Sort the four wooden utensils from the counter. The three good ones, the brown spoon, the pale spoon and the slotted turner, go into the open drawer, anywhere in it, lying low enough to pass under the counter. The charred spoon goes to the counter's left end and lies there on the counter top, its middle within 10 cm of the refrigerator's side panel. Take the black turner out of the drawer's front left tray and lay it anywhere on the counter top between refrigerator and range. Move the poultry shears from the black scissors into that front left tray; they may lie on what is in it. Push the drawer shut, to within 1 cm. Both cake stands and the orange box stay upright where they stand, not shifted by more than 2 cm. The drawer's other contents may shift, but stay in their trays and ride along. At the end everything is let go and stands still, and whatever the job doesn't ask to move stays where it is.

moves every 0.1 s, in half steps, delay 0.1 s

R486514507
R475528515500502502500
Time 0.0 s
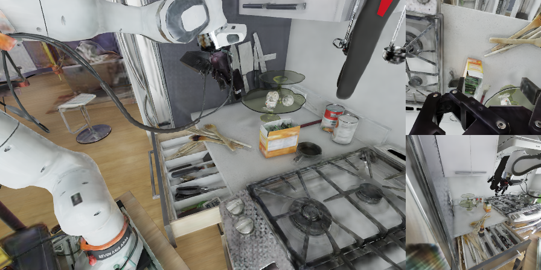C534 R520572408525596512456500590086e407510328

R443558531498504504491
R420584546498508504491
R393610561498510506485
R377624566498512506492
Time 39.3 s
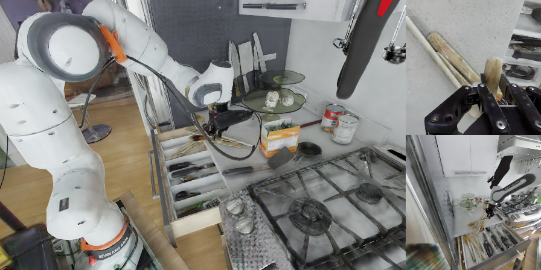C534 R505633434490598518409499458024e434513351

R293502484498516496490
R299516481498518494490
R307526481500518494490
R341564481500516494490
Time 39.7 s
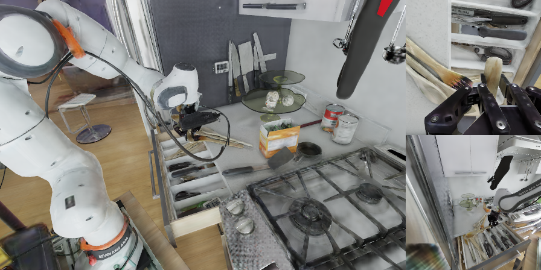C534 R473632437490598519408498461024e415510345

R373598480500516494490
R427632479500512496490
R465654484498510498490
R488652491498508502490
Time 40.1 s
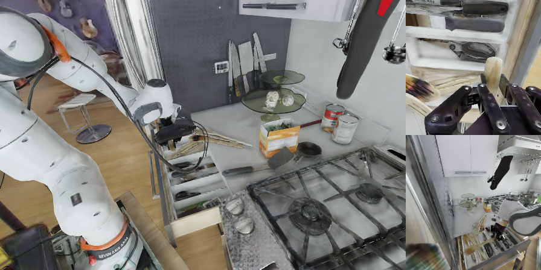C534 R451646436495598521406502465024e409510345

R494646500498506506490
R494620506496504506490
R494596510498504506490
R495564512498504504490
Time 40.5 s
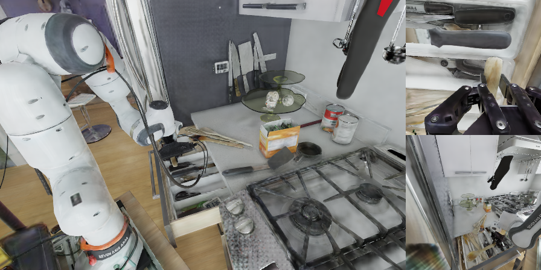C534 R450665433495598520406502467024e426513357

R495540516
R495520514500502502514
R493510514500502502513
R494504510500502500513
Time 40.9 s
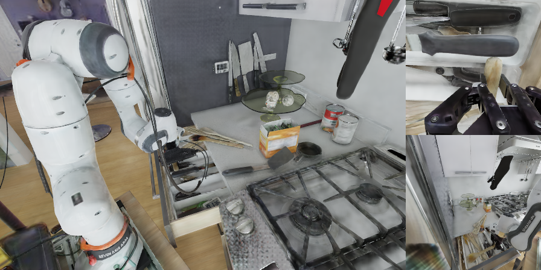C534 R450671434494598520405501468028e434516363

R494502508500502500506e496502508
R494504506
R494504506
R494504504
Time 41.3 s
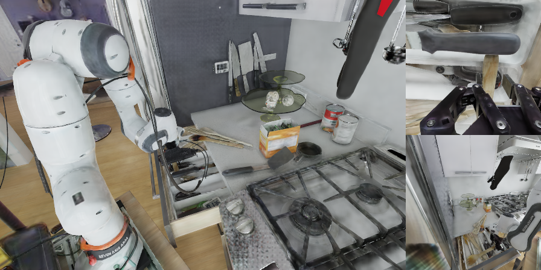C534 R450671435494598520405501467037e434517363

R496502502
hold
hold
hold
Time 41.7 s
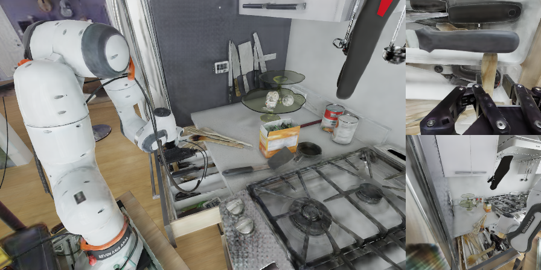C534 R449672435494598520405501468037e434517364

hold
hold
hold
hold
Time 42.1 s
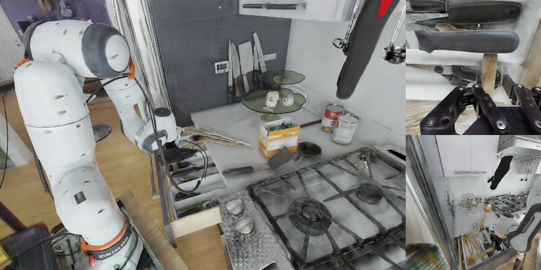C534 R449672435494598520405501469037e434517364

R502482496
R504464494
R507426486498496500500
R511390473496492498500
R528352461490482492500
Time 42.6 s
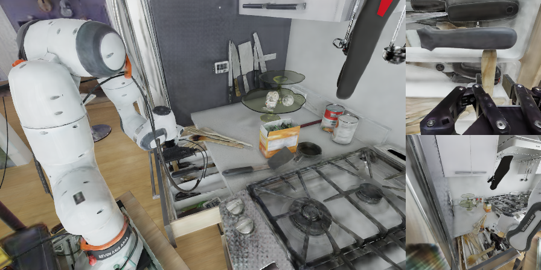C534 R449670436494598521404500471037e433516362

R544326448485472487500
R571320443479462481500
R595324436475456475500
R636364444475458475500
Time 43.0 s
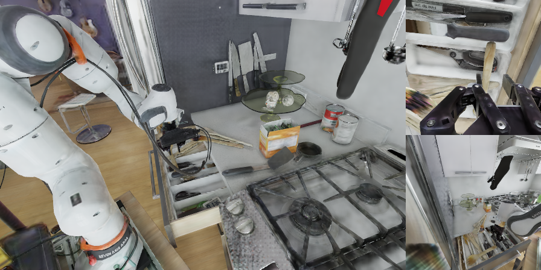C534 R454649434494598517408500462037e413510347

R662402454477462477500
R683444467477466483500
R691474481477470487500
R694490493480470491495
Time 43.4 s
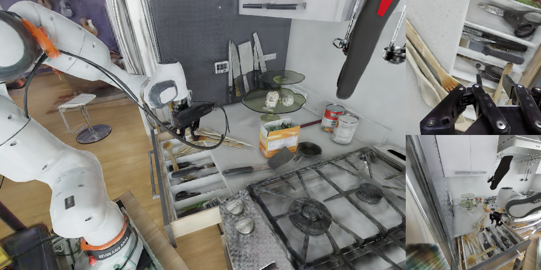C534 R474630430506599509417510446037e405510341

R694496501482472493495
R694496505482472493500
R697494507482472493500
R685492507484472493500
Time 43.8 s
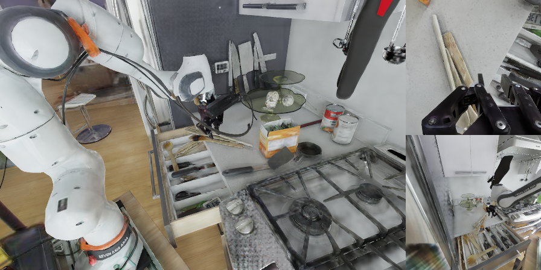C534 R506626430515599503426513434032e424511348

R674492506484474493500
R644512501486478495500
R618532497486482497500
R578542492488486499500
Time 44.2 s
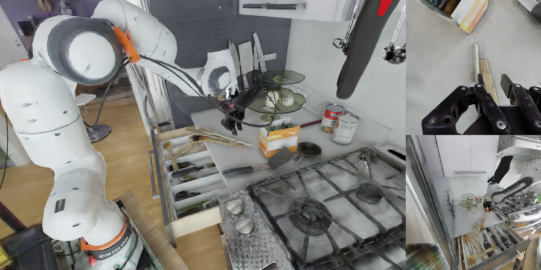C534 R530626432519598501433514427032e441515352

R550544490490490500500
R530528489492492500500
R520512489494494498500
R517500487494494496500
